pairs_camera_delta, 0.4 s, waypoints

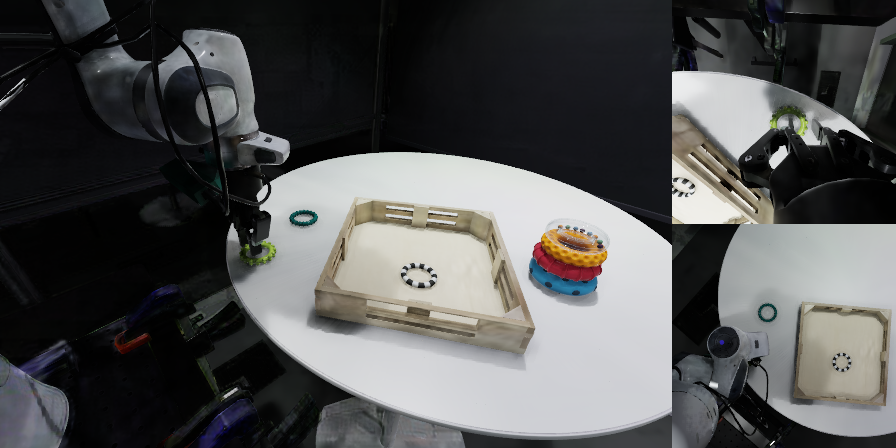R -166 39 603, -1 86 51, -69 -38 62, 38. Camera 361, 0 -85 -52

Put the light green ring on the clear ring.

position x=+1 y=-1 z=+1 rotation rx=+0.3 ry=+0.0 rz=-0.2 grip=-3
